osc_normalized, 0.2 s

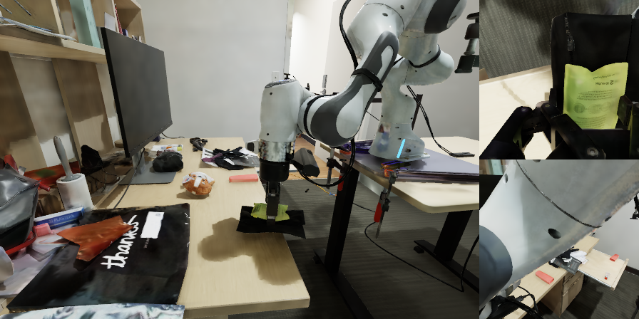R 586 311 44, 1 3 -100, 27 96 3, 66. Camera 740 813 397, -12 -93 -35, -99 13 0

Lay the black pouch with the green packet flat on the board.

[0.002, 0.001, -0.004, 0.007, -0.001, 0.005, 0.40]
